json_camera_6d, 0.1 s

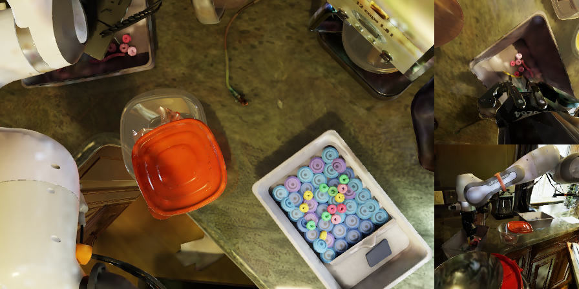R -219 -220 1005, 15 6 99, -45 89 1, 36. Camera 999, -16 -5 -99
{"arm": {"position": [-0.219, -0.220, 1.005], "rotation": [0.880, 0.447, -0.160, -0.451, 0.892, 0.013], "gripper": 0.036}}

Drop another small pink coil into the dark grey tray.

{"arm": {"position": [-0.220, -0.216, 0.977], "rotation": [0.877, 0.450, -0.168, -0.454, 0.891, 0.015], "gripper": 0.028}}
